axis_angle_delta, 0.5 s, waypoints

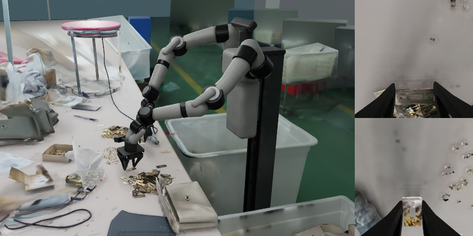R 449 -151 36, 0 -8 -100, 100 1 0, 22. L 574 95 33, 7 -19 -98, -95 -31 -1, 45. Camera 914 1637 828, -32 -88 -34, -94 34 0

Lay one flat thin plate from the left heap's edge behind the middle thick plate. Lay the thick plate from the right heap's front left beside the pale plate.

right position: -6.5 13.1 0.0; rotation: 0.89 -0.11 -0.44 4.4; gripper: 1.8
left position: 0.0 0.0 0.0; gripper: 4.0
